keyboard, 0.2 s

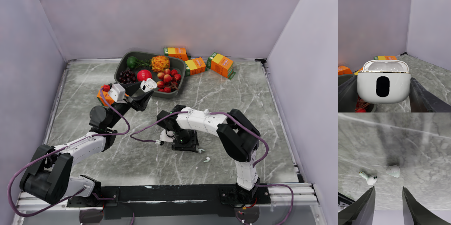R 121 914 390, 24 97 -6, 9 4 99, 32. L -82 658 520, 67 -39 63, 68 -3 -73, 54. Camera 961, 1 85 53, 100 -1 0

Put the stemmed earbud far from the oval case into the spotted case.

R> f1 L> x41
